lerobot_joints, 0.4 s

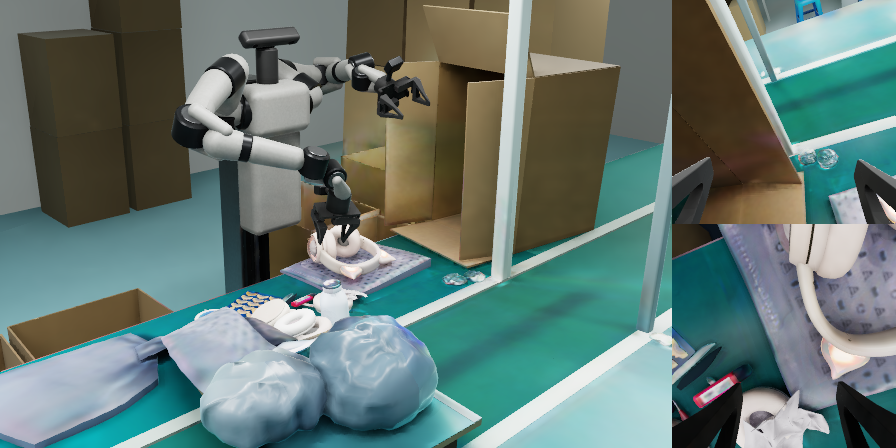R joints -61 49 -72 -114 -14 -16 -82, 314 -57 136, -26 3 -97, 31 95 -6, 60. L joints -153 119 -126 -141 78 40 11, 280 261 415, 93 -3 -37, -14 -95 -28, 89. Camera 1647 -1211 818, -71 62 -34, 66 75 0
{"right_j1.pos": -60.6, "right_j2.pos": 49.2, "right_j3.pos": -71.9, "right_j4.pos": -113.9, "right_j5.pos": -14.2, "right_j6.pos": -16.4, "right_j7.pos": -81.7, "right_grip.pos": 67, "left_j1.pos": -152.7, "left_j2.pos": 119.5, "left_j3.pos": -126.0, "left_j4.pos": -140.7, "left_j5.pos": 78.0, "left_j6.pos": 39.7, "left_j7.pos": 11.4, "left_grip.pos": 99}

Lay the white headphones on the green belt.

{"right_j1.pos": -60.1, "right_j2.pos": 40.0, "right_j3.pos": -70.7, "right_j4.pos": -104.8, "right_j5.pos": -13.5, "right_j6.pos": -30.3, "right_j7.pos": -85.8, "right_grip.pos": 60, "left_j1.pos": -152.7, "left_j2.pos": 119.5, "left_j3.pos": -126.0, "left_j4.pos": -140.7, "left_j5.pos": 78.0, "left_j6.pos": 39.7, "left_j7.pos": 11.4, "left_grip.pos": 99}
